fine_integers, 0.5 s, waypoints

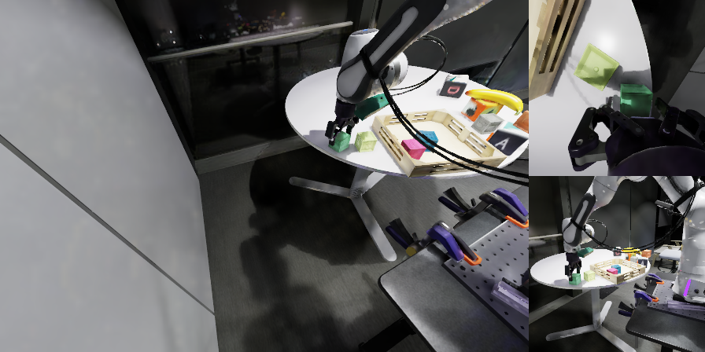R 624 42 33, -1 0 -100, -17 98 0, 88. Camera 139 544 543, 65 -24 -72, -43 -90 -8
62436,4214,3333,2752,-31236,-23,8798

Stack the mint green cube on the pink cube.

62428,4213,3328,2752,-31234,-23,4478
